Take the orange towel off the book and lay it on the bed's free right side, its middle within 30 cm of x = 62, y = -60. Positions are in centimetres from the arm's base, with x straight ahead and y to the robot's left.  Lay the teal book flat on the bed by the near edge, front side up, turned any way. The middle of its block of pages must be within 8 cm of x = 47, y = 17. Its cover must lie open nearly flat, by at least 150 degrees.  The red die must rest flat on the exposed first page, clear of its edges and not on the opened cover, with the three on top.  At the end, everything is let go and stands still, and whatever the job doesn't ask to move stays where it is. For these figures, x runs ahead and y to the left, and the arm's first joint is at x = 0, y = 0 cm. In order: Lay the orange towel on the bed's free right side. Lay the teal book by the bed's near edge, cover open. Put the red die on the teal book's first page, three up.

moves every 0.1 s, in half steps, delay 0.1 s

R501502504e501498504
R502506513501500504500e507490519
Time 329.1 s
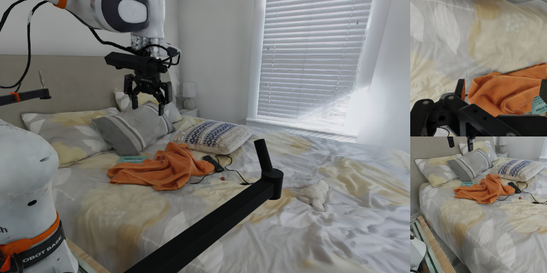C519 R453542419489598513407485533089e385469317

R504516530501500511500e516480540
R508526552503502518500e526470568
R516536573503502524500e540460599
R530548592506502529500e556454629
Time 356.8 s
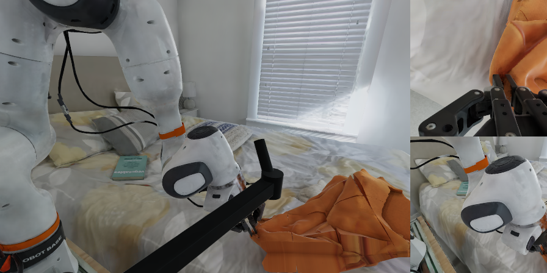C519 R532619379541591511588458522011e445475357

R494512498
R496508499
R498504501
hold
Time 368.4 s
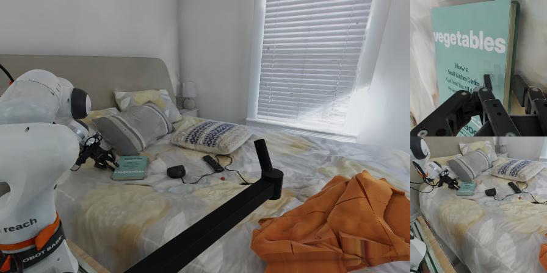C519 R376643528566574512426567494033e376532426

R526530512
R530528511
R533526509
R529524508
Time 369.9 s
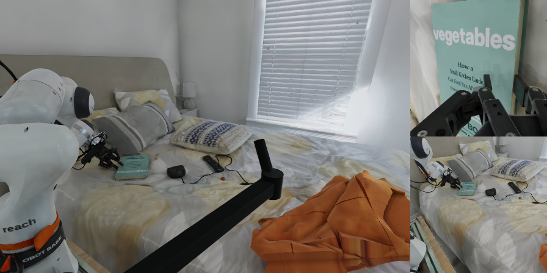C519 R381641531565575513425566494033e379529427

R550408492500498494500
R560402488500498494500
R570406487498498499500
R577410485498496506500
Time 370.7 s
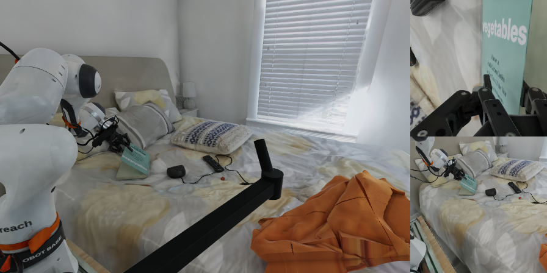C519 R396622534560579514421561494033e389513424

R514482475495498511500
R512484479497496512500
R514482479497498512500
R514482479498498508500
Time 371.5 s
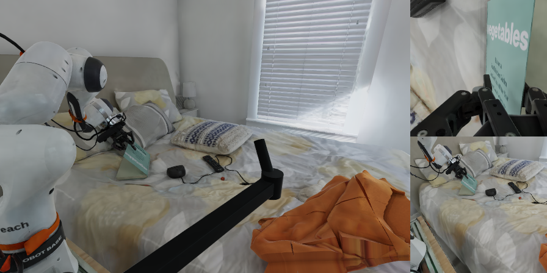C519 R399620533553584513416554492033e395508423

R501490482
R501490484
R501492488
R502496494
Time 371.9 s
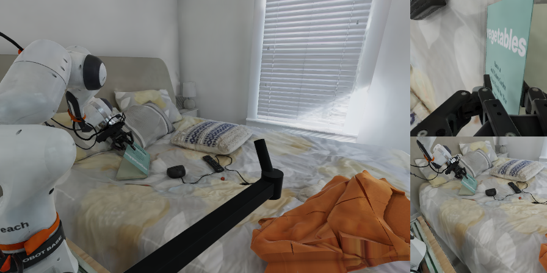C519 R399619531553584513417554491033e395506422

hold
hold
hold
hold
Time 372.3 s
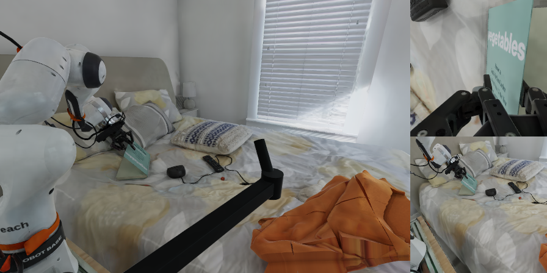C519 R399619530553584513417554491033e395505421

R499502504
R499502504
R499502504
R499502504
R499502504
R499502504
R499502504
R499502504
R499502504
R499502504
R499502504
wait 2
R499502504500500500467
R499502502500500500467
R499502502500500500471
R502502501500500500482
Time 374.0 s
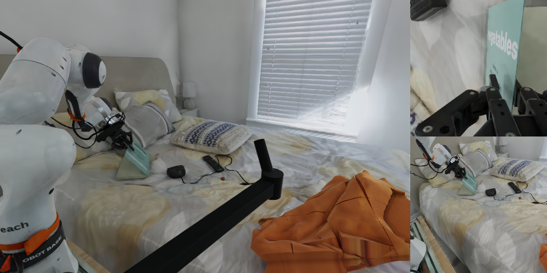C519 R399619531553584513416554491009e395505421

R502500501500500500491
hold
hold
hold
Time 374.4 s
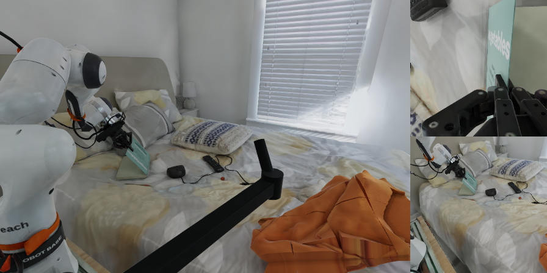C519 R399619531553584513416554491004e396505421

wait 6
R496500499
R496498499
R506486500497498512496
R516476501496498522496
R530464504492498535496
R538454505490496541496
R548444508489494547496
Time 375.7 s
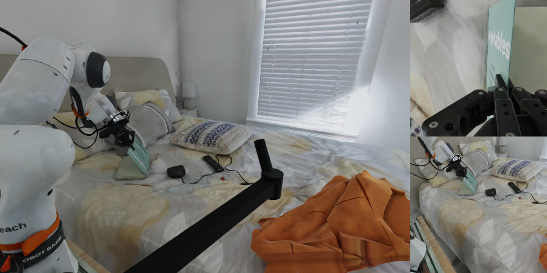C519 R402616532541591510410542491004e402504421

R551436511487494546496
R551420511487494546496
R551406511487494544496
R543384502486494542496
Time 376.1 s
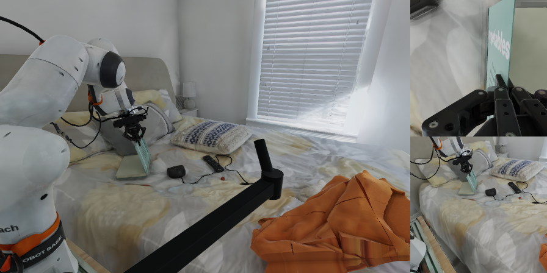C519 R411609534516599505402517488004e414503419

R537368496486494540496
R529354486488494534496
R523346478491496531496
R521354462493500525496
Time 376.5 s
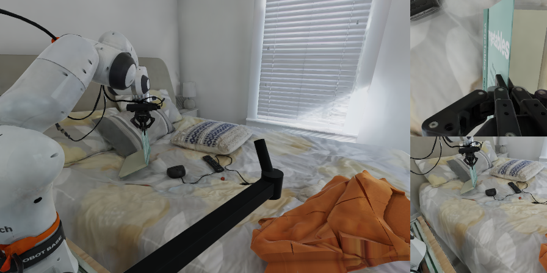C519 R417592534495600500401495488004e422501416

R521362450494504521496
R525386434494510513496
R527404422494514507496
R524420409495516503496
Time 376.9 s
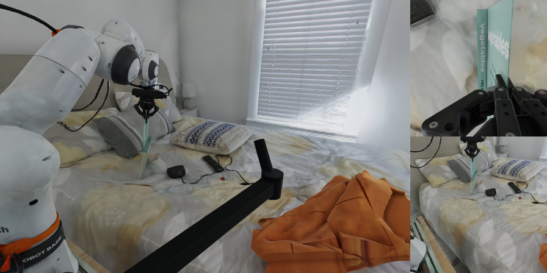C519 R422576531485599501401485493004e426495410

R513430398495520503496
R501440388494524500496
R495448386495526496496
R479458384495528494496
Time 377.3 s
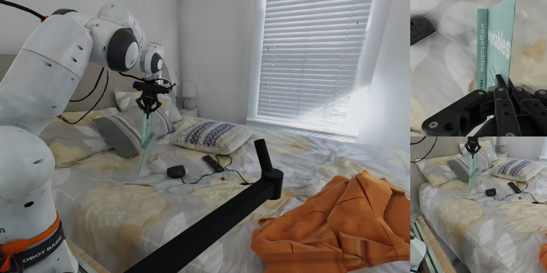C519 R424569521480598501402480503004e427486402

R470468381498530493496
R462472379498532493496
R463476375498532493496
R466476374496534491496
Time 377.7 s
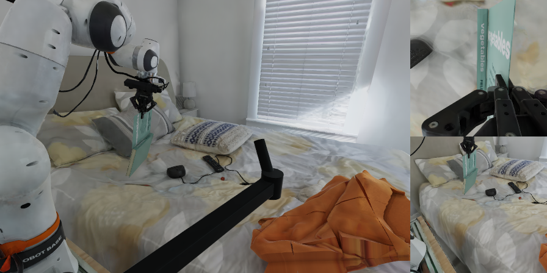C519 R419567509479598502404479516004e422476391

R470476375498534491496
R471476377498534491496
R470476379498534491496
R472476380499534489496
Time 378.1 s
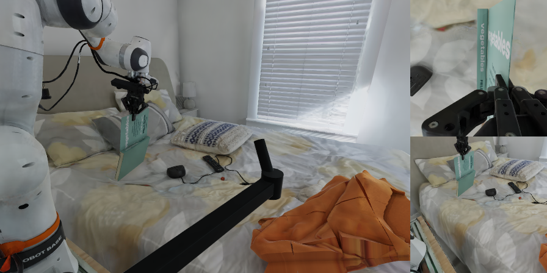C519 R413566496479598503407479530004e413468379

R472476382501534490496
R473476384501534490496
R475476385501534490496
R484480389503532490496
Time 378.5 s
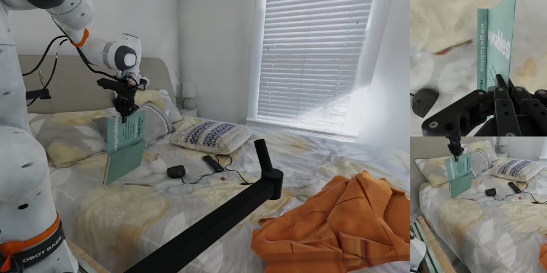C519 R407566483479598504412480543004e403463368

R491484393502530492496
R511492403506526495496
R529500413507522498496
R549510423509516498496
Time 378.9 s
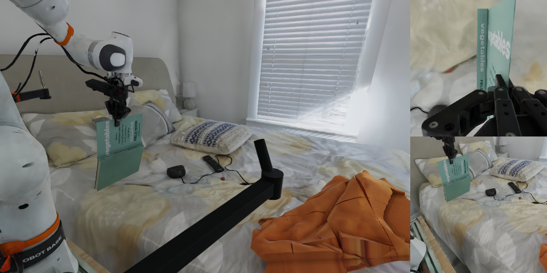C519 R406567471480598506418480554004e394462358

R562516430510508501496
R565522433512502503496
R566524438513500506496
R563524441512500508496
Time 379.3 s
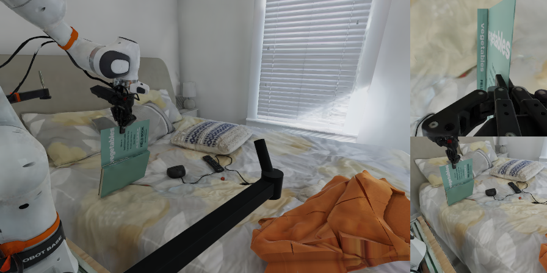C519 R415572463477597510421476556004e392461353

R560524442514500508496
R556532443512500508496
R556540443512500508496
R554544443512498510496
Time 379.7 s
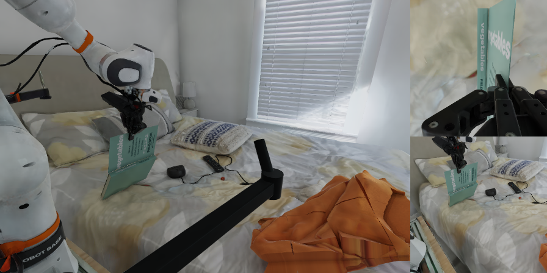C519 R426577456472595515423469555004e394461352

R553548447512498510496
R552552449511498512496
R551554452511498513496
R548556456511498513496
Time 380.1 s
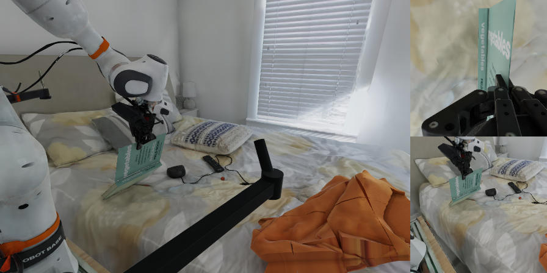C519 R434584449467592520425462554004e398461353

R548558458511498513496
R545560459513498514496
R545560461513498514496
R542560462513498514496
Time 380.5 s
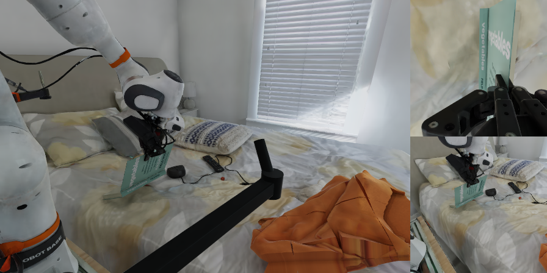C519 R442594443460589524428454552004e406462357

R542558464511498513496
R536556471511498513496
R534552476511498513496
R524532488508498509496
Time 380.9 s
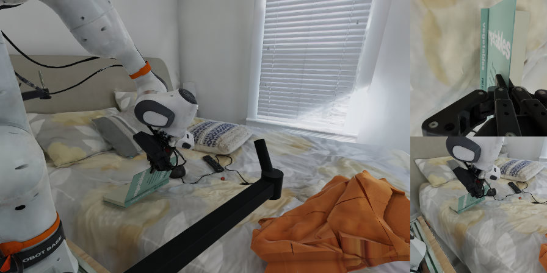C519 R448604438455585528432447550004e414463363

R521528493508496509496
R518522497508496509496
R516520496510498509496
R512510495508498507496
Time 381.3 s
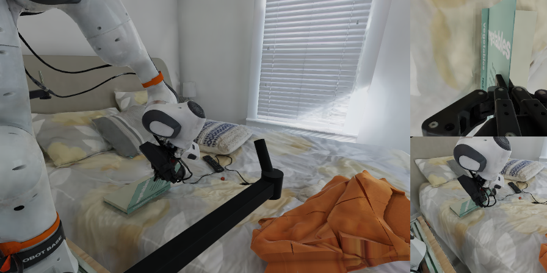C519 R450609436452583529433444549004e420465367

R512508495508498507496
R507510496507498506496
R507512496507498506496
R507514496505498506496
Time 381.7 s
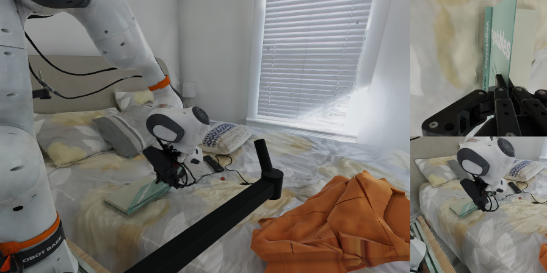C519 R452611435451581532434442548004e423466368

R506518495504498507496
R504520495504498507496
R501518496504498507496
R499516498503496505496
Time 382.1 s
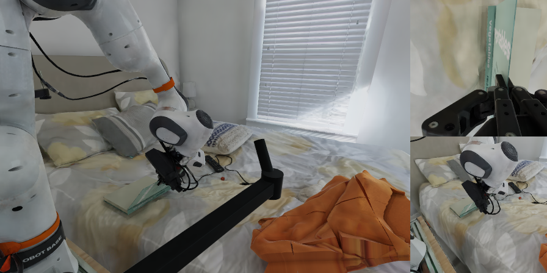C519 R454612435450580533435440547004e425467369

R498514499
R496514499
R496514499
R494514498
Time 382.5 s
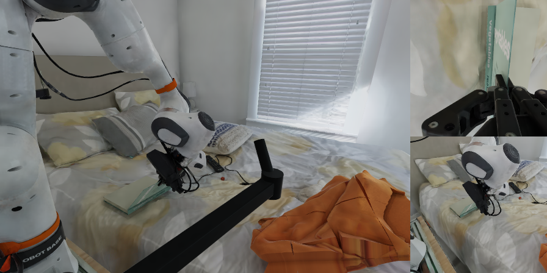C519 R454612435449579533436439547004e426468369

R494512498
R494512498
R495512496
R504508493501498502530
R513504489501498502530
R523502486501496502527
R528496483502496501518
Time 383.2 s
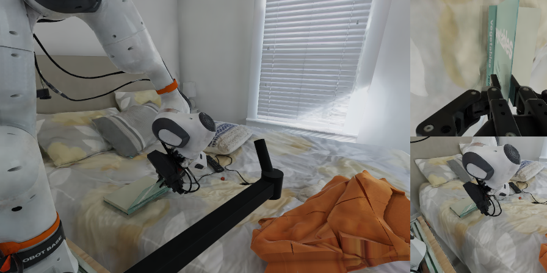C519 R455613434449579533436439547025e427468370

R532504476501496502509
R534514470
R533532464501494504500
R534548462501494504500
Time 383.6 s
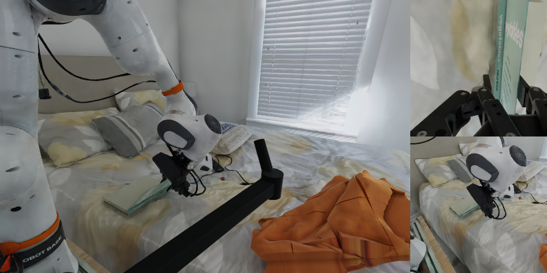C519 R461615432451580535436440548034e430470371

R530558463501492504500
R528564467499492504500
R525564472499494504500
R521562477
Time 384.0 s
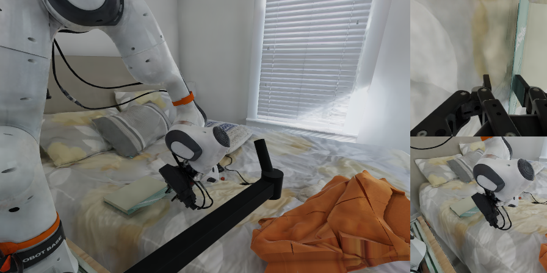C519 R465624427449579534436439547034e437474374

R515542485
R509524492
R512466501502496499500
R517414507504496495500
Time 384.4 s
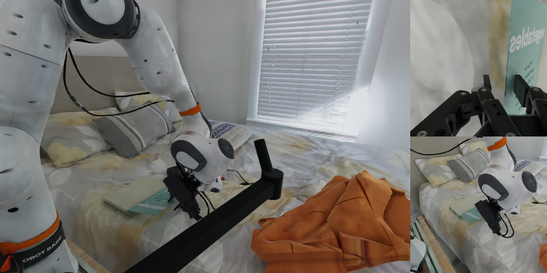C519 R467629426448579533437439547034e441477376

R525392520501496488500
R526382526498496485500
R524396538497496480500
R522416548495494476500
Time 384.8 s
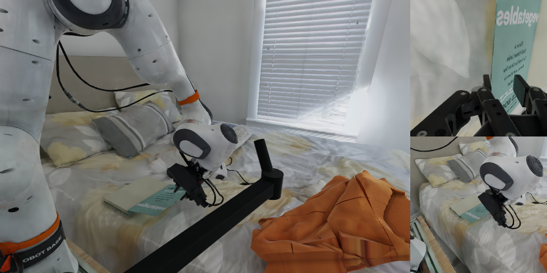C519 R474617431455582534431443545034e436473373

R524440553494494471500
R529456556492494469500
R531462559493494467500
R535464560493496467500
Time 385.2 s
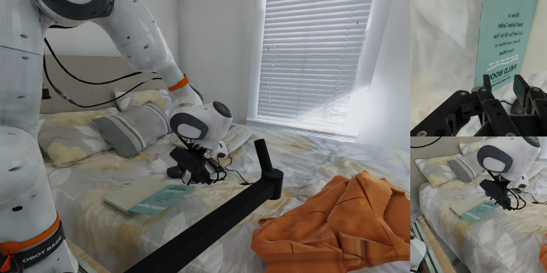C519 R480611441467589532422456544034e430470373

R537462561493496467500
R539460561495496467500
R540462562495496467500
R540466562497496468500
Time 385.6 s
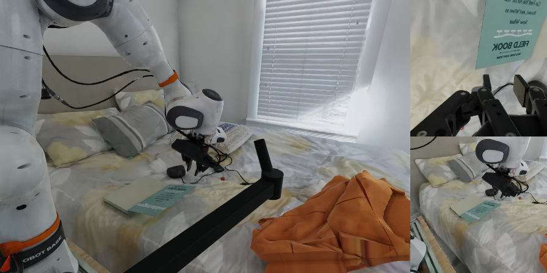C519 R487607452483594530414471542034e428470375

R540480562498496470500
R540494562500496473500
R542514562500498477500
R544530563501498482500
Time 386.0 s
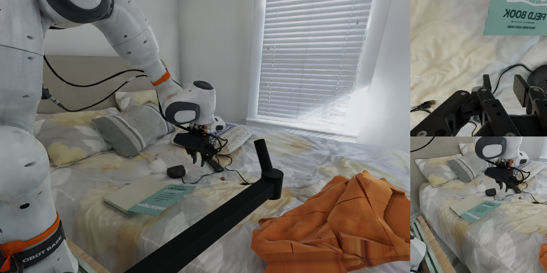C519 R493604462497595531410484540034e428472379

R544542563504498485500
R546550565506496487500
R547552568508496488500
R547552568510494488500
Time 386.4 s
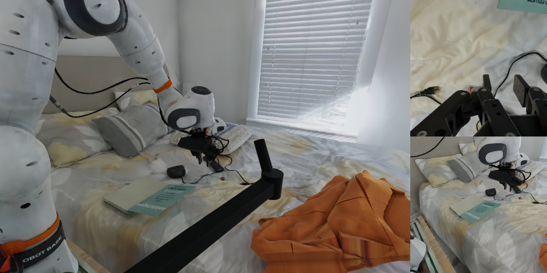C519 R499610471504594533409490540034e433477386

R549552568510494488500
R551550569512494489500
R550550571512494489500
R550548573512492489500
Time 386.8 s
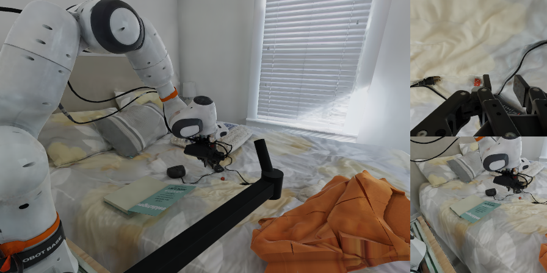C519 R505618480510592538408494538034e439485392

R546546570512492489500
R542540564512494489500
R536534554509494490500
R526520539506496493500
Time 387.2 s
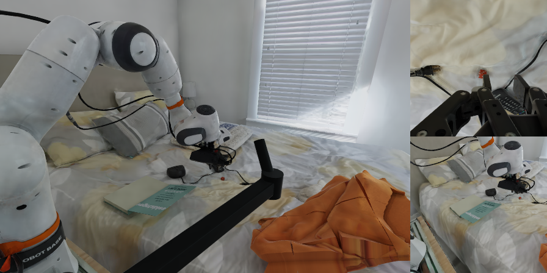C519 R511625488514590542407497537034e445494397

R522514533506494495500
R518508530506494495500
R517508528506494495500
R516508525504494495500
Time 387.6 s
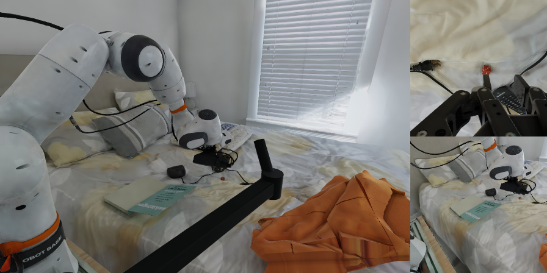C519 R513627492515589544407498536034e448499399

R512508522504494495500
R512508522504494495500
R510508522504494495500
R511506520504496495500
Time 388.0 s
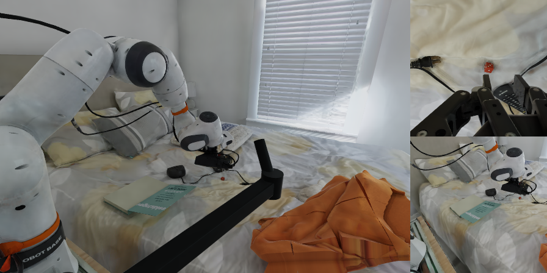C519 R515629494516588545407499536034e450501400

R508504515503496497500
R505500512501494496500
R502496509501494498500
R502494507501494498500
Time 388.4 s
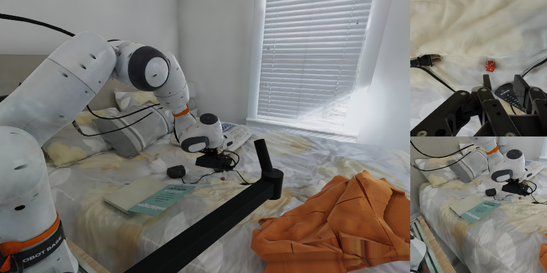C519 R516630495517587546407499536034e450503400

R500494506501494498500
R499496504501494498500
R499498504
hold
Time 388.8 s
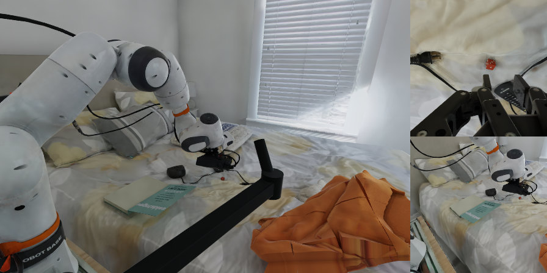C519 R516629496517587547406499535034e451503400

hold
hold
hold
hold
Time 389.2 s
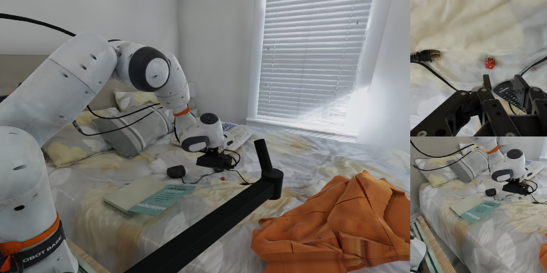C519 R516630496517587547406500534034e451504400

R499504502500504500500
R503510505501506498500
R504514509502510499500
R505516512503512497500
R504518516505514497500
R504518516504516499500
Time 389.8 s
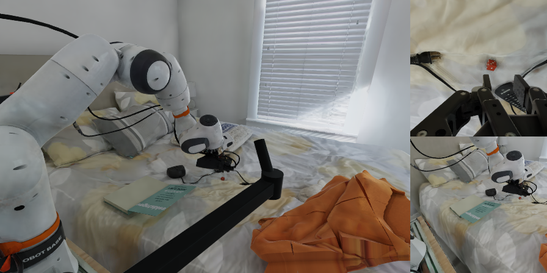C519 R517632497519586547407501536034e451505401

R503516518504518499500
R504514516504518499500
R504512514504518499500
R504512514504518499500
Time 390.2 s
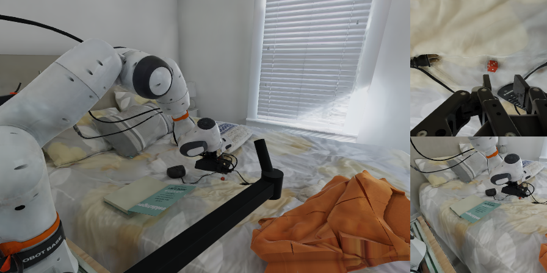C519 R517634499521585548408500540034e452508403

R507514512505518497500
R507514512505518497500
R507516512505518497500
R506516514504518499500
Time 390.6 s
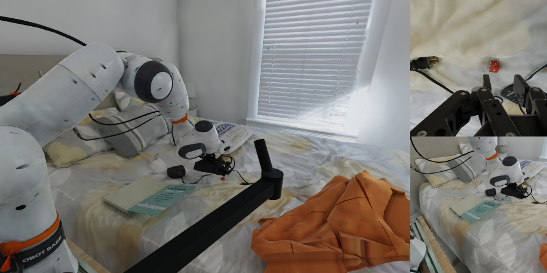C519 R517636500524584548410501544034e452511404

R506516514504520499500
R508514515504520499500
R509514513505520497500
R507512512503518497500
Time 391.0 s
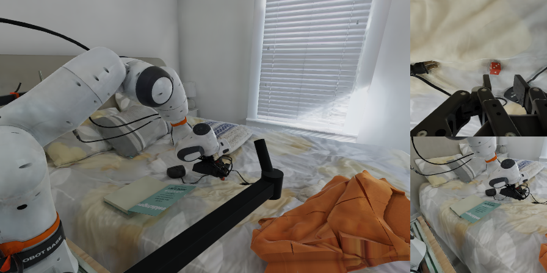C519 R518639502527583548413500549034e451514407

R507514510503516497500
R509514511503516497500
R509512511505518497500
R511514512505518497500
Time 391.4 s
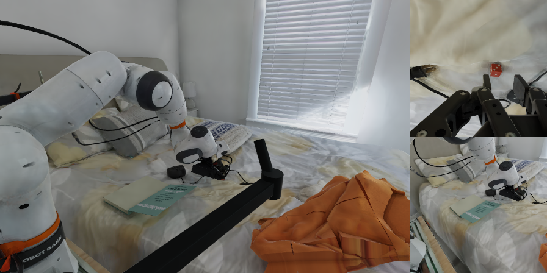C519 R518641504530582548415500553034e450518409

R509514513505518497500
R509514513503516497500
R509514513503516497500
R509510513503516497500
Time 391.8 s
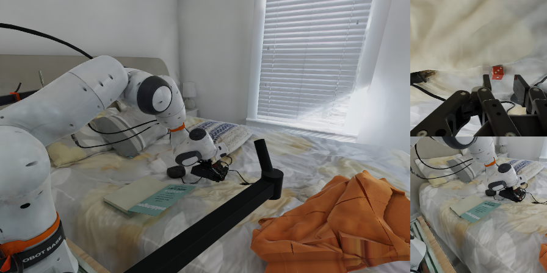C519 R519644505533582547418500557034e449521411

R509508513505514497500
R511508513505514497500
R511510513502512499500
R511512513502512499500
